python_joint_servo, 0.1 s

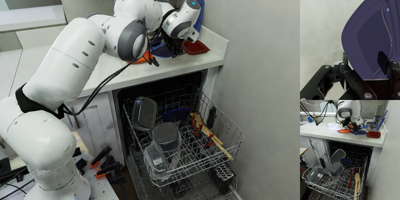R joints 17 51 4 -61 26 127 22, 769 355 38, 13 47 -87, 23 84 49, 54. Camera 50 -420 547, 45 63 -64, 81 -59 -1
arm.servo_j([0.288, 0.887, 0.077, -1.069, 0.461, 2.217, 0.387])
arm.gripper.move(0.054)

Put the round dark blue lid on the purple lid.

arm.servo_j([0.252, 0.745, 0.049, -1.254, 0.461, 2.220, 0.352])
